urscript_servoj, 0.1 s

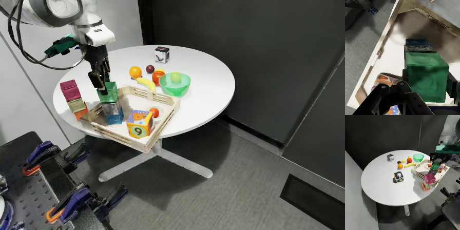R joints 12 4 2 -146 1 148 59, 444 110 160, -1 0 -100, 72 69 0, 48. Camera 207 -418 487, 56 51 -66, 66 -75 -2
servoj([0.2039, 0.0628, 0.0408, -2.5428, 0.0248, 2.5775, 1.0376])
rq_move(109)

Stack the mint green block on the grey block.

servoj([0.2053, 0.0704, 0.0416, -2.5434, 0.0227, 2.5882, 1.0412])
rq_move(231)
